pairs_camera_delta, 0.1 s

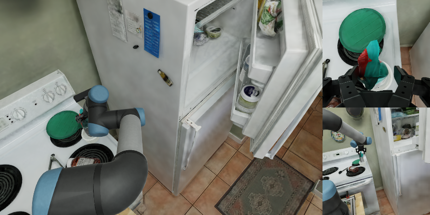R -368 48 1098, -44 35 83, 69 -45 56, 60. Camera 1065, 1 -63 -78

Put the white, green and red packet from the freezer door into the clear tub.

position x=+30 y=-30 z=-65 rotation rx=+0.0 ry=+0.0 rz=+0.0 grip=+25
